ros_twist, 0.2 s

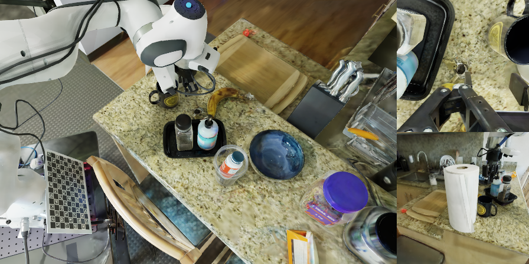R 581 154 165, -4 14 -99, -14 98 14, 50. Camera 460 -380 887, 15 44 -89, 96 -27 2

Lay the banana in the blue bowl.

twist: {linear: {x: 0.113, y: 0.014, z: -0.053}, angular: {x: 0.14, y: -0.01, z: 0.37}}
gripper: {position: 0.050}
